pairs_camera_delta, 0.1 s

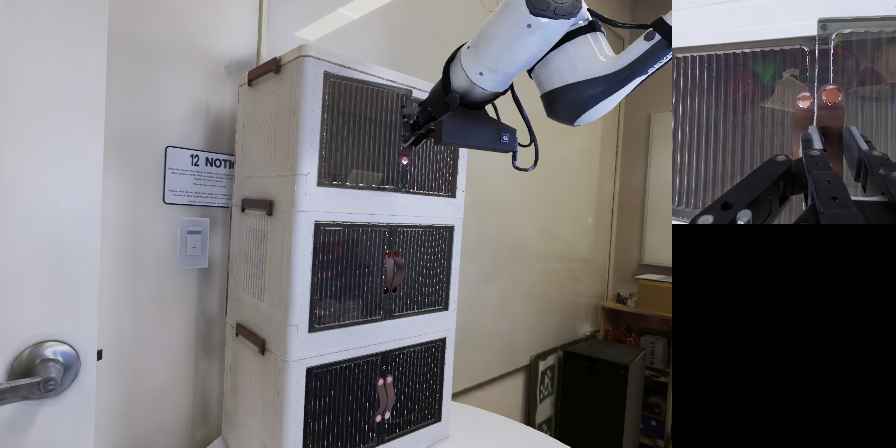R 146 -161 787, -30 31 90, -95 -3 -31, 21. Camera 540, 5 -100 -3

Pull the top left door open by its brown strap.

position x=+13 y=+3 z=-49 rotation rx=-4.0 ry=-2.6 rz=-1.5 grip=-21
